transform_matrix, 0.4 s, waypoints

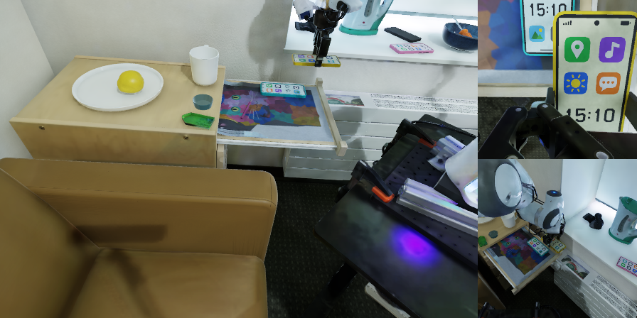R 545 -199 64, -4 1 -100, 66 -75 -3, 73. Camera 99 624 490, 47 -51 -72, -69 -72 6
matrix: 0.750 0.660 -0.037 0.545 0.661 -0.750 0.014 -0.199 -0.018 -0.035 -0.999 0.064; gripper: 0.073

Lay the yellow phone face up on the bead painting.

matrix: 0.741 0.671 -0.013 0.517 0.671 -0.741 0.011 -0.053 -0.003 -0.017 -1.000 0.023; gripper: 0.033
